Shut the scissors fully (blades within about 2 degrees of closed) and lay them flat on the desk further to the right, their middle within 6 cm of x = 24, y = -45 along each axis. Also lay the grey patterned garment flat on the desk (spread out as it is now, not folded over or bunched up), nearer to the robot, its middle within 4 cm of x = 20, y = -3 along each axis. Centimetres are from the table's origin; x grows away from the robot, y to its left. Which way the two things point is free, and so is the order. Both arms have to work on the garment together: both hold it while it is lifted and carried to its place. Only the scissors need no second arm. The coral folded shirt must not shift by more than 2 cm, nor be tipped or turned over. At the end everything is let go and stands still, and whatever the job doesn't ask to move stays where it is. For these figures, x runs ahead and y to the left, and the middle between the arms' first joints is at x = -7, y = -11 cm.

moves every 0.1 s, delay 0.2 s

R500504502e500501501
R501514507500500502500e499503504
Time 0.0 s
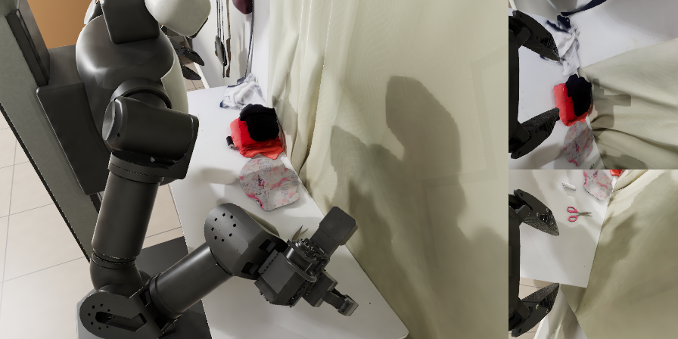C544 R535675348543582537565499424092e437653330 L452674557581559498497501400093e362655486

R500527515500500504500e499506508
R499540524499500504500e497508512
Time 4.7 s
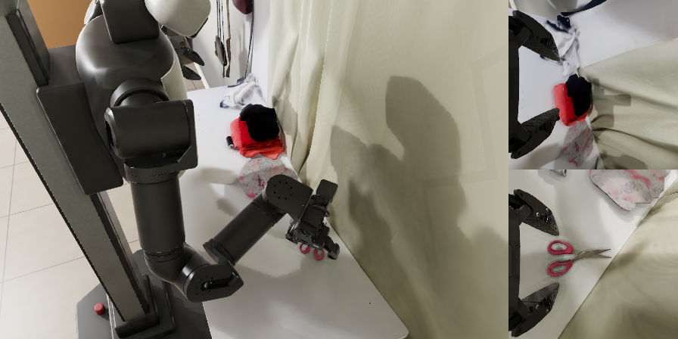C544 R537731404516595526588499452092e460665352 L452674557581559498497501400093e362655486

R500504500
R500503500
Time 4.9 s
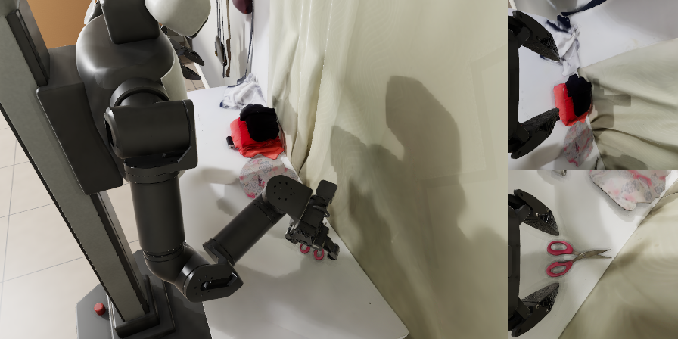C544 R537732404516595526588499452092e459665353 L452674557581559498497501400093e362655486

R500503500
R500504500
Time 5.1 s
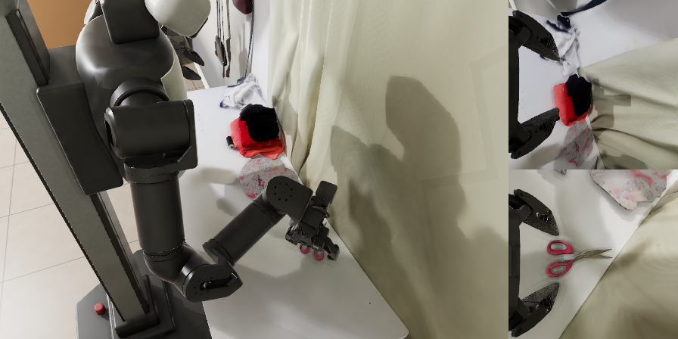C544 R537733404515595526588499452092e459665353 L452674557581559498497501400093e362655486

R499504500
R499504500
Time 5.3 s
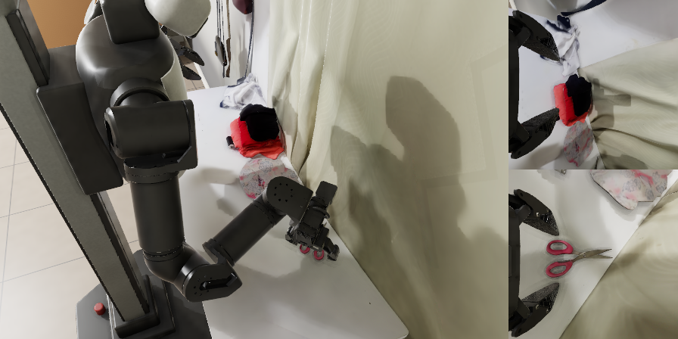C544 R537733404516595526588499452092e459666353 L452674557581559498497501400093e362655486

R500503500
R500503500
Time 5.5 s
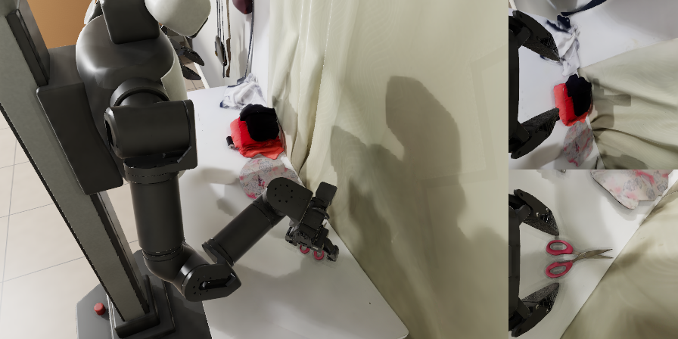C544 R537734404516595526588499452092e459666353 L452674557581559498497501400093e362655486

R500500500
hold
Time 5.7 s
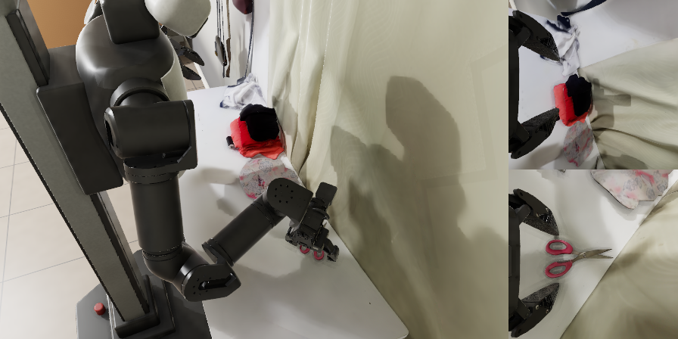C544 R537734404516595526588499452093e459666353 L452674557581559498497501400093e362655486

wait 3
R500497499500500500494
R499494498500500500494
R500492498500500499488
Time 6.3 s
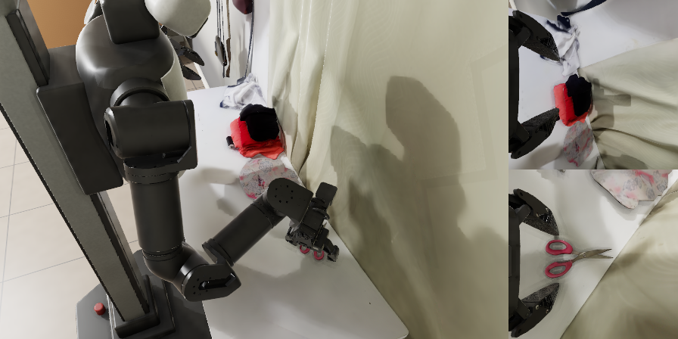C544 R537734404515595526588499452092e459666353 L452674557581559498497501400093e362655486

R499493499500500500488
R498497500500500500488
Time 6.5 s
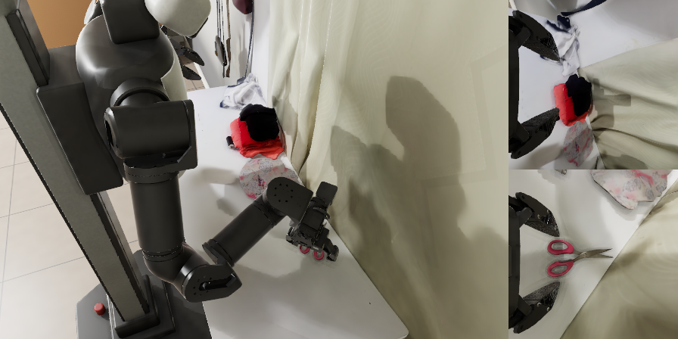C544 R537732404516595526588499452088e459665352 L452674557581559498497501400093e362655486

R500499500500499500488
R500499501500499500488
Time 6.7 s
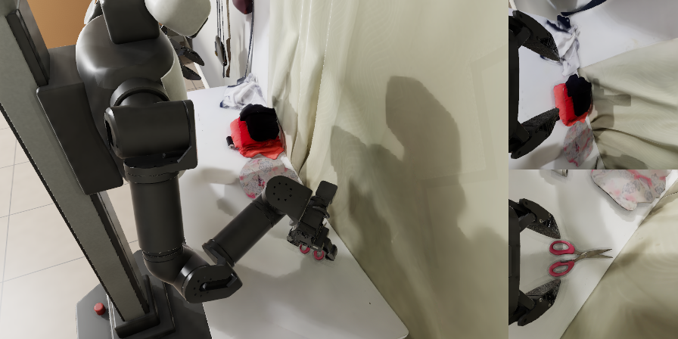C544 R537731403515595526588499452080e459665352 L452674557581559498497501400093e362655486

R500500501500500500488
R500500501500500500488
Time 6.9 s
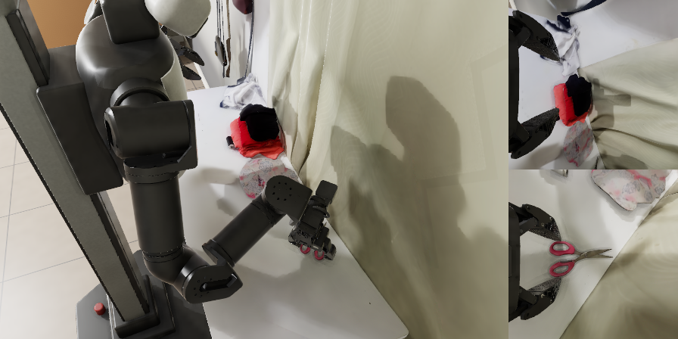C544 R537731403515595526588499452073e459665352 L452674557581559498497501400093e362655486

R500500501500500500488
R500500500500500500488
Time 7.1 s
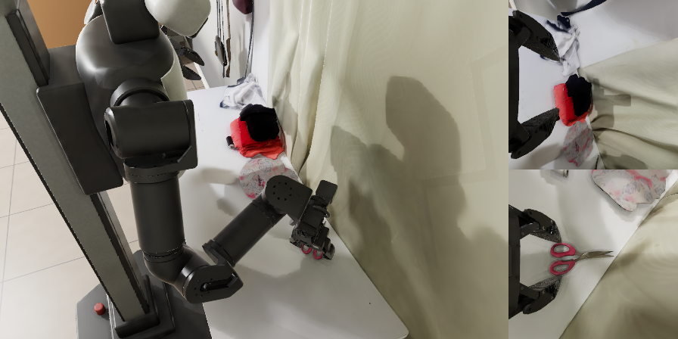C544 R537731403515595526588499453066e459665352 L452674557581559498497501400093e362655486

R500501500500500500488
R500501500500500500494
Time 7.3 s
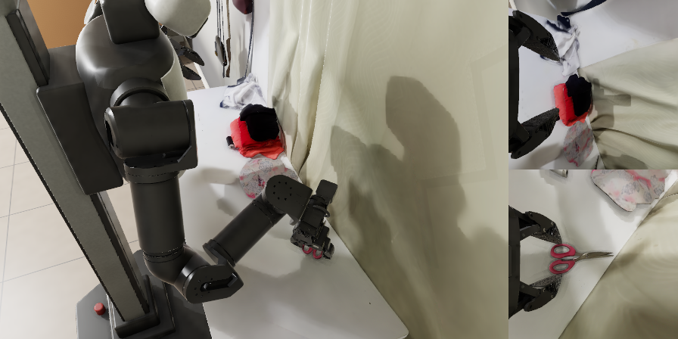C544 R537731403515595526588499453063e459665352 L452674557581559498497501400093e362655486

R499496497500500500494
R498491494500500500494
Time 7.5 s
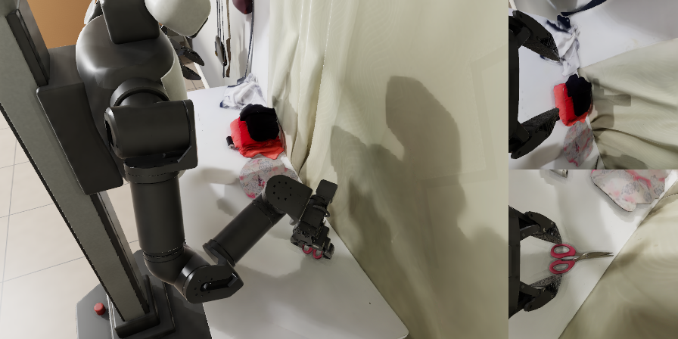C544 R537731403515595526588499453063e459665352 L452674557581559498497501400093e362655486

R496484485500500499504
R494480478
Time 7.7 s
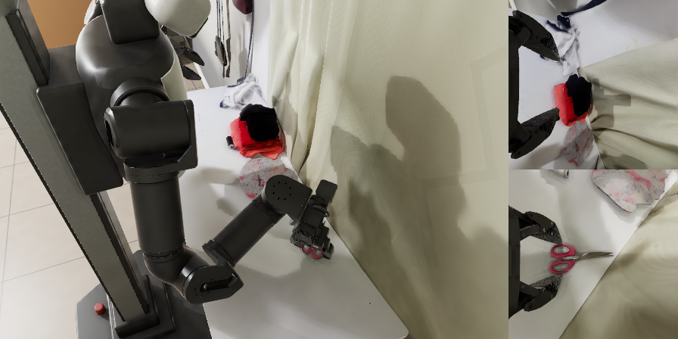C544 R537730403515595526588499453063e459665351 L452674557581559498497501400093e362655486

R494486477
R496492482e488499494
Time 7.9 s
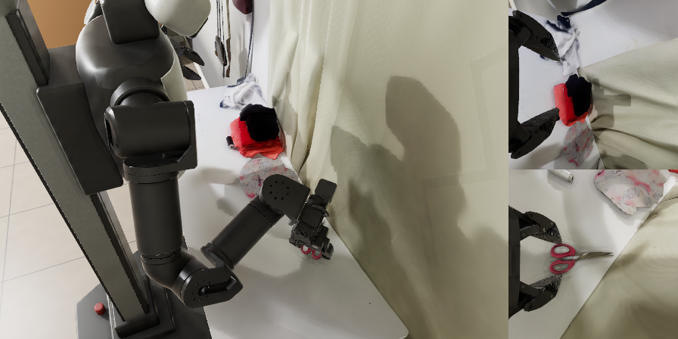C544 R535727400515595526588499453063e458664348 L452674557581559498497501400093e362655486

R496495486e487500498
R496495487
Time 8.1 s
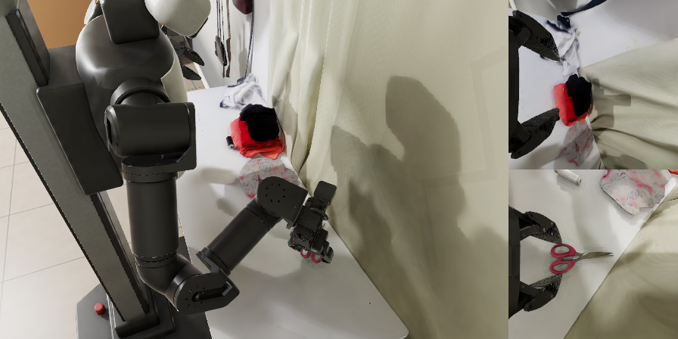C544 R534724396516595526588498453063e456663345 L452674557581559498497501400093e362655486

R496495486
R496495486
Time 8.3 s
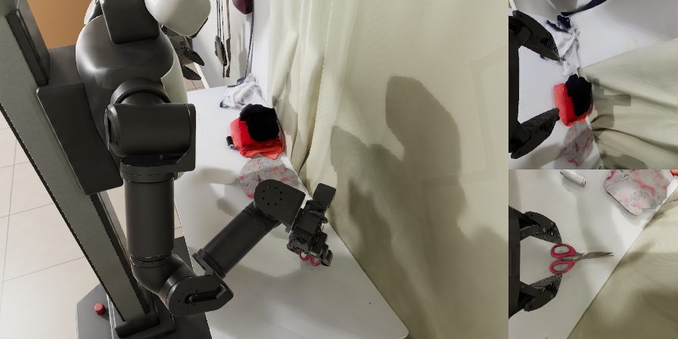C544 R533724393516595526588498453063e454663344 L452674557581559498497501400093e362655486

R497496489
R497498489
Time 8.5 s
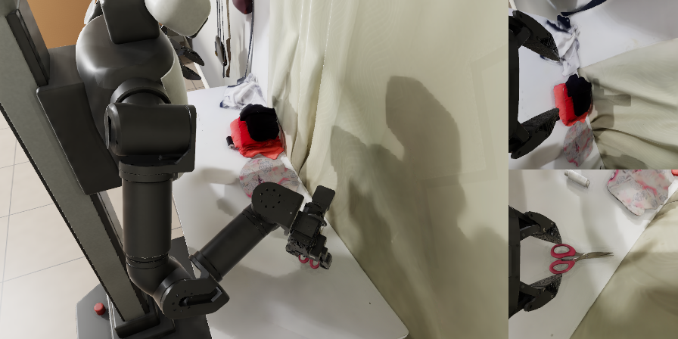C544 R532723390516595526588498453063e452662343 L452674557581559498497501400093e362655486

R497501487
R496502485
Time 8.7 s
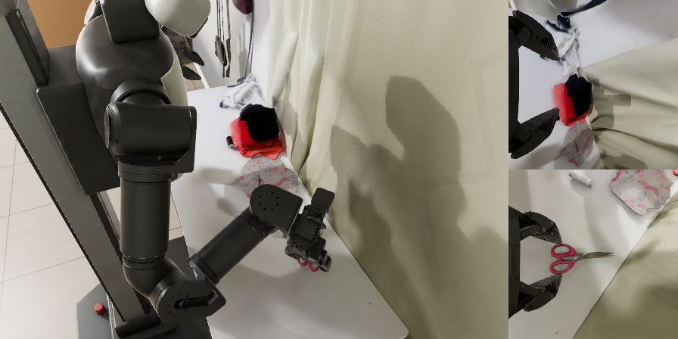C544 R532722388516595526588498453063e451661341 L452674557581559498497501400093e362655486

R496502485
R496502486
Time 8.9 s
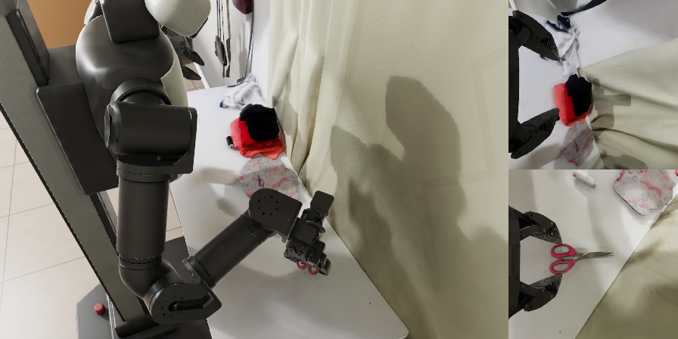C544 R531723386516595526588498453063e449661340 L452674557581559498497501400093e362655486

R496502486
R496503487
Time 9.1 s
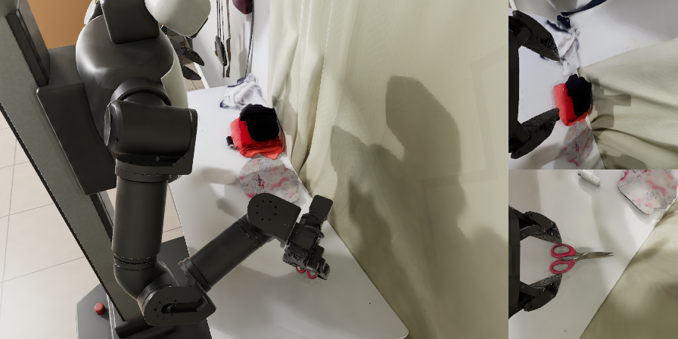C544 R530723383516595526588498453063e447660339 L452674557581559498497501400093e362655486

R496504487
R497504488
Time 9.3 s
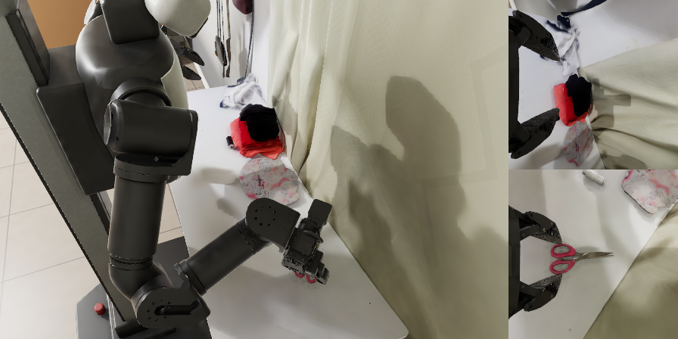C544 R529724380516595526588498453063e444659338 L452674557581559498497501400093e362655486

R497504488
R497504490
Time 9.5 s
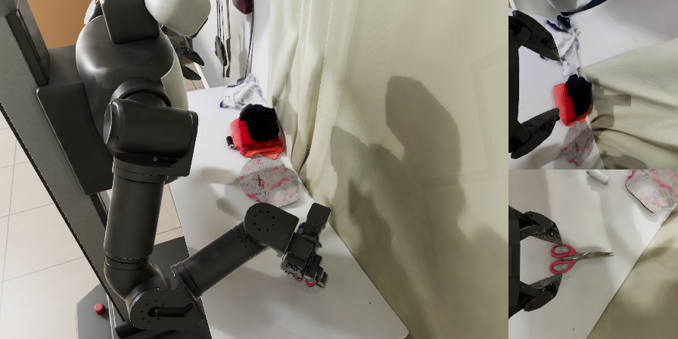C544 R528725378516595526588498453063e442659337 L452674557581559498497501400093e362655486

R497504491
R498503492
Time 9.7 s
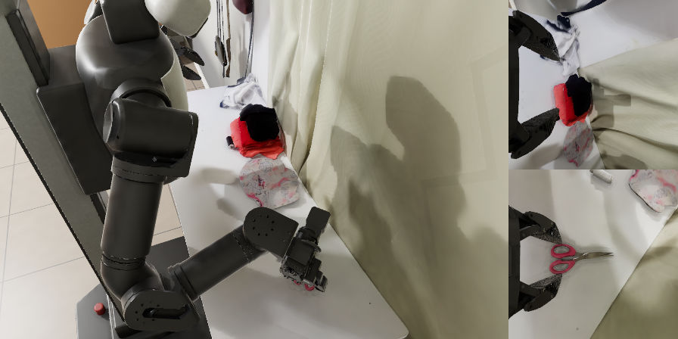C544 R528726376516595526588498453063e441658337 L452674557581559498497501400093e362655486

R498502492
R498502494
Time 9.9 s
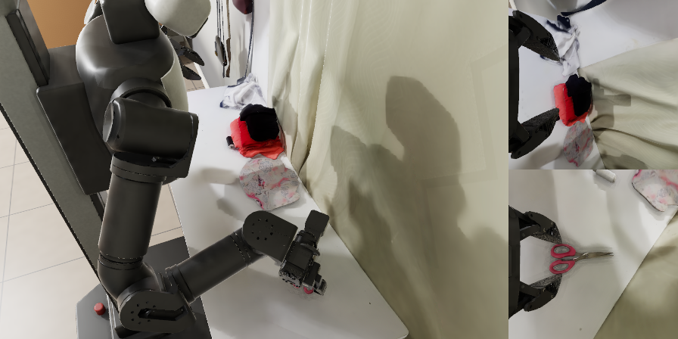C544 R527726374516595526588498453063e440658337 L452674557581559498497501400093e362655486

R499502495
R499502495
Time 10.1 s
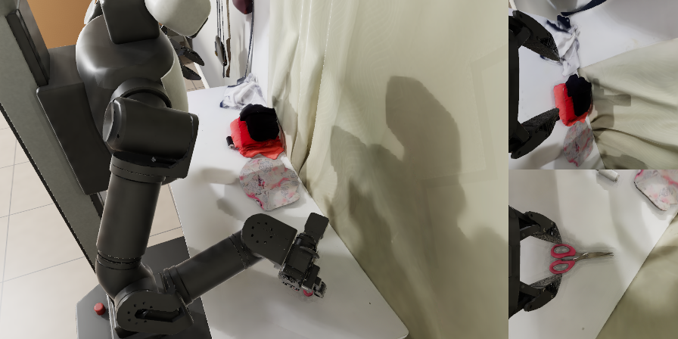C544 R527727373516595526588498453063e439658336 L452674557581559498497501400093e362655486

R499502495
R499503496
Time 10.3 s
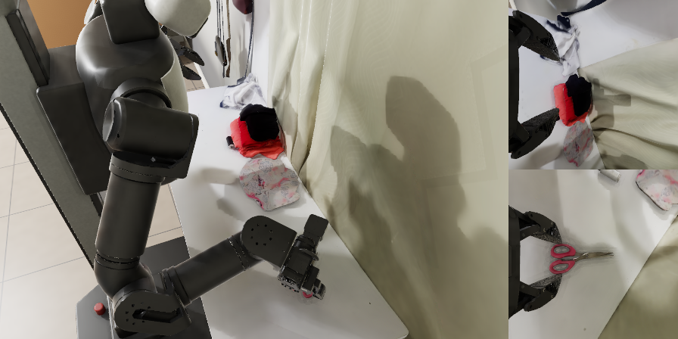C544 R526727372516595526588498453063e438657336 L452674557581559498497501400093e362655486

R499502496
R499501496
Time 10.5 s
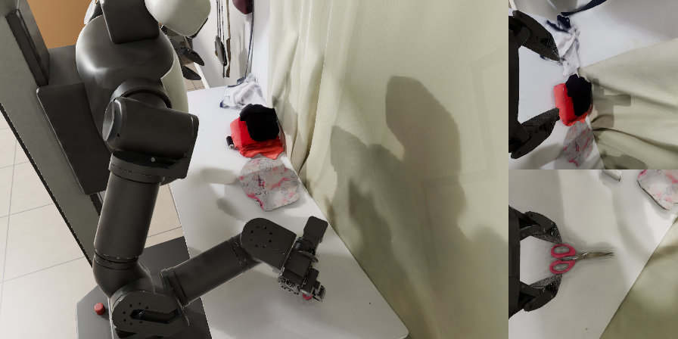C544 R526728371516595526588498453063e438657336 L452674557581559498497501400093e362655486

R500501497
R500501498
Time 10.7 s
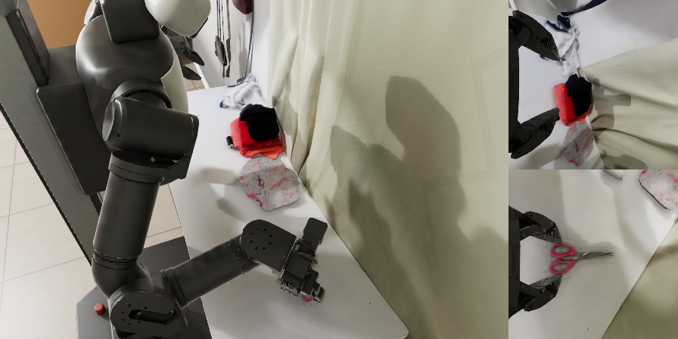C544 R526728370516595526588498453063e437657336 L452674557581559498497501400093e362655486

R500502498
R500502498
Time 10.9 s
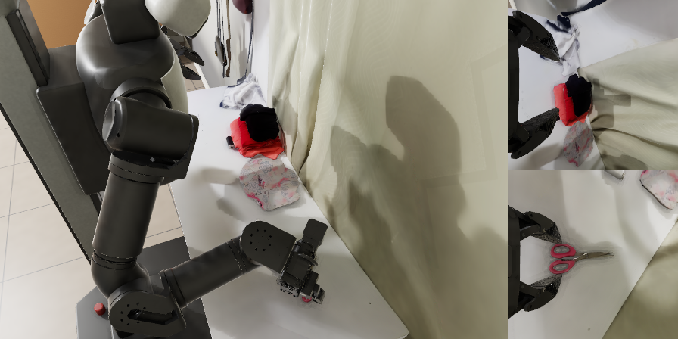C544 R526729370516595526588498453063e437657336 L452674557581559498497501400093e362655486

R499502497
R499502497
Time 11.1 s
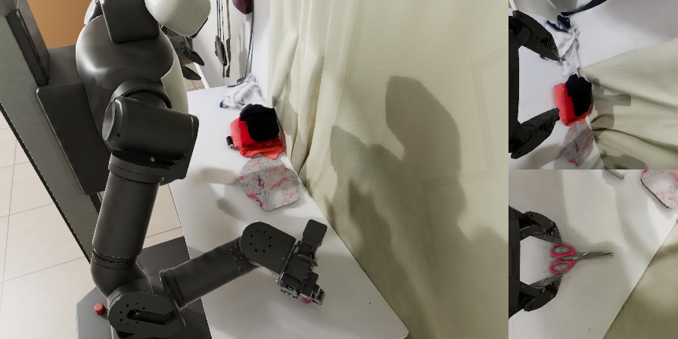C544 R526729370516595526588498453063e437657336 L452674557581559498497501400093e362655486

R499502498
R500502498
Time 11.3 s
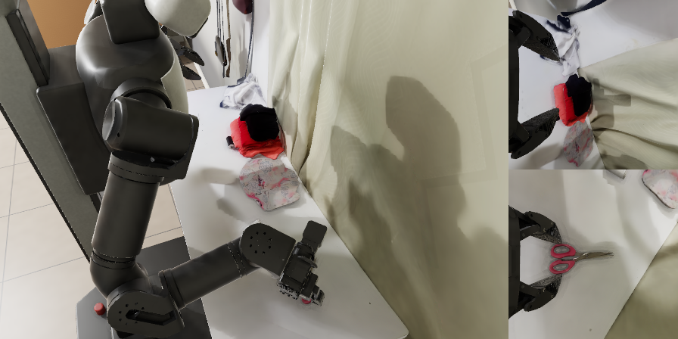C544 R525730369516595526588498453063e436657336 L452674557581559498497501400093e362655486

R500502498
R500502497
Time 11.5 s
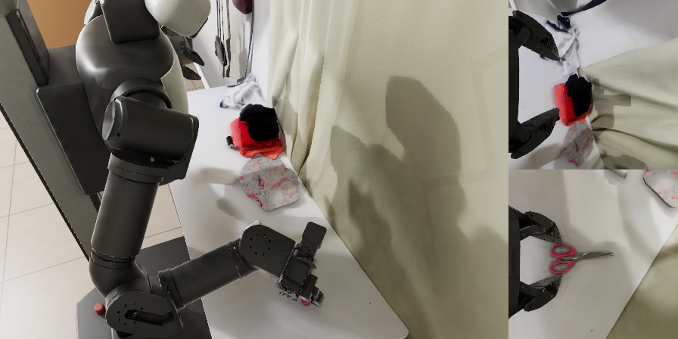C544 R525730369516595526588498453063e436657336 L452674557581559498497501400093e362655486

hold
hold
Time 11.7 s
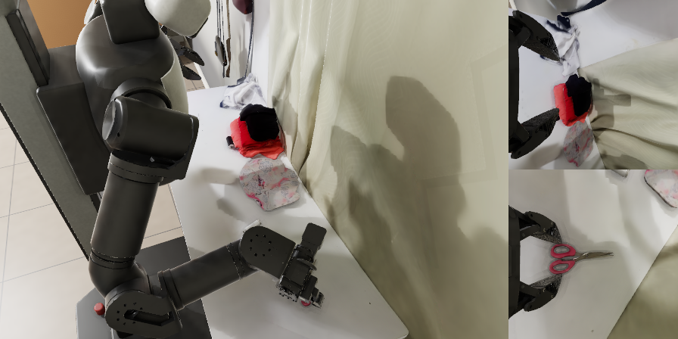C544 R525731368516595526588498453063e436657336 L452674557581559498497501400093e362655486

hold
hold
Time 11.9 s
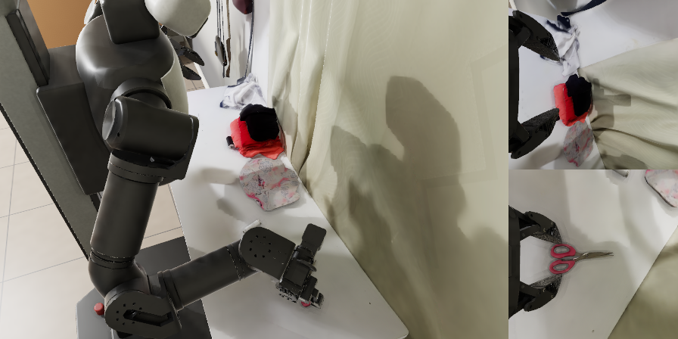C544 R525731368516595526588498453063e435657336 L452674557581559498497501400093e362655486

hold
R500500500500500500515
R500500500500500500515
R500500500500500500512
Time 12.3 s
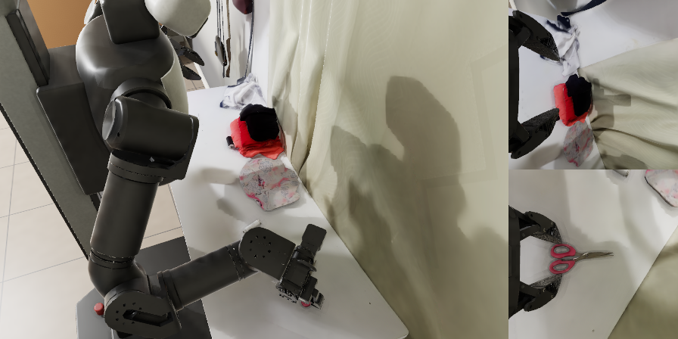C544 R525731368516595526588498453064e435657336 L452674557581559498497501400093e362655486

R500500500500500500505
hold
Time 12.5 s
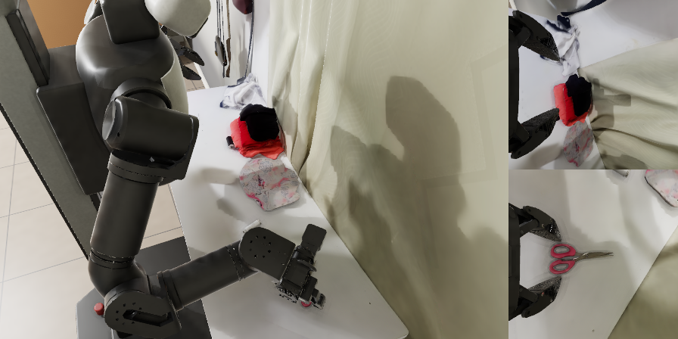C544 R525731368516595526588498453074e435657336 L452674557581559498497501400093e362655486

hold
hold
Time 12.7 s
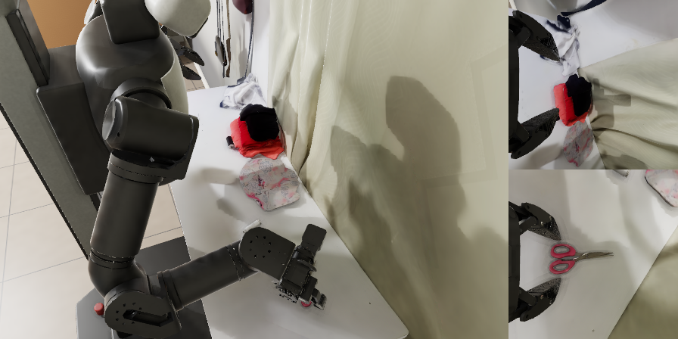C544 R525731368516595526588498453077e435657336 L452674557581559498497501400093e362655486

hold
R500486502
R499473504501501500500
R500466515507503495500
R498467523512505491500
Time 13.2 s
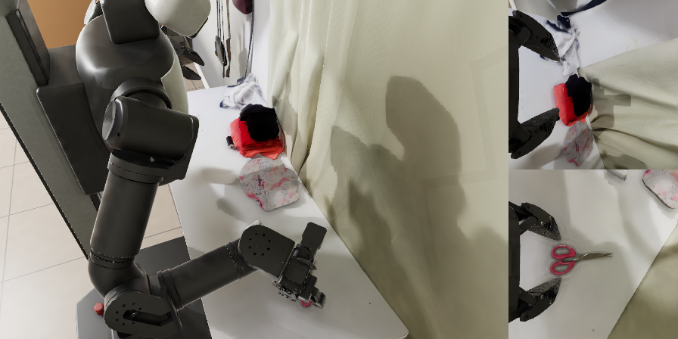C544 R525728369515595526588499452077e435656336 L452674557581559498497501400093e362655486

R494468528514507490500
R495467528514507490500
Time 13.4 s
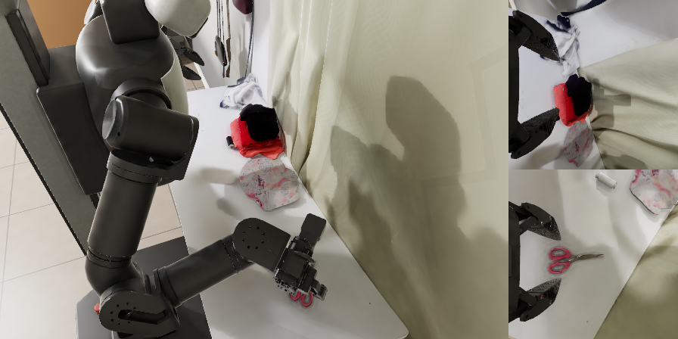C544 R525721372521593532587498450077e432656337 L452674557581559498497501400093e362655486

R495467530515507490500e466493517
R495467529514507490500e467490514
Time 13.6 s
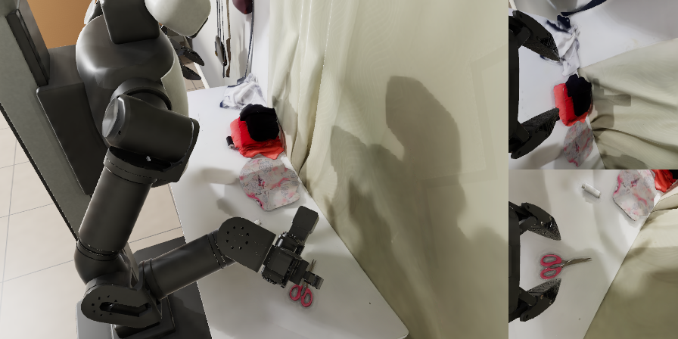C544 R524714378529587540584497446077e424656342 L452674557581559498497501400093e362655486

R493467528513507491500
R493467529514507491500
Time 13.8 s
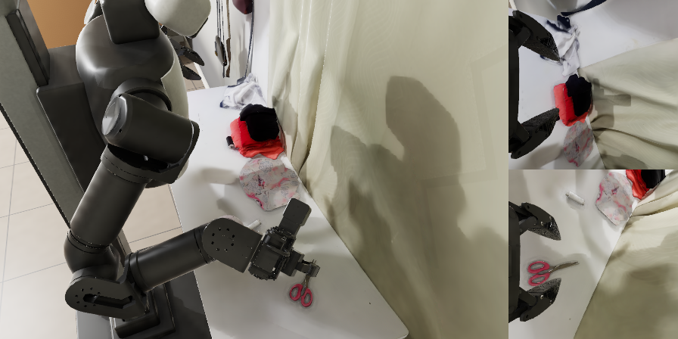C544 R524707385537580547581497441077e417655346 L452674557581559498497501400093e362655486

R496481517509504495500e480491511
R497496503e494495499
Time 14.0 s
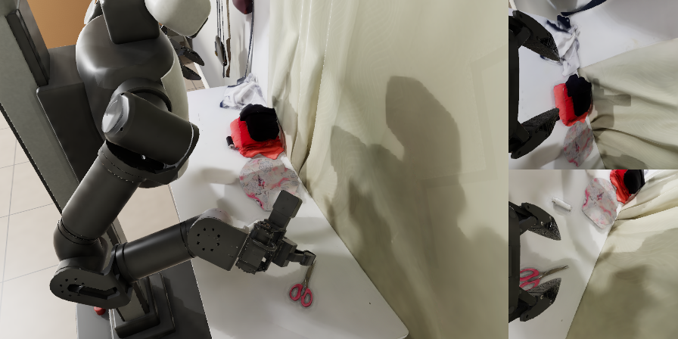C544 R523700391545572553578497437077e411653351 L452674557581559498497501400093e362655486

R500501498
hold
